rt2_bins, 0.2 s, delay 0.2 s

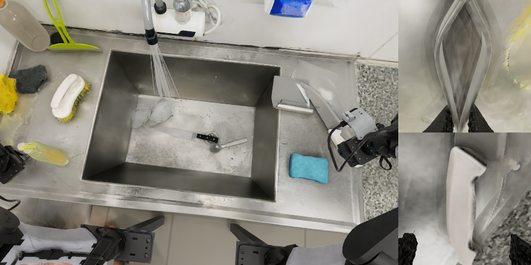R 332 -415 448, 16 -6 -99, 55 -82 14, 76. L 203 541 401, 26 9 -96, 64 73 24, 14. Camera 142 0 1153, 25 3 -97, 11 -99 0

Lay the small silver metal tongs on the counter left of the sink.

0 128 128 128 128 128 128 49 128 128 128 128 128 128 255
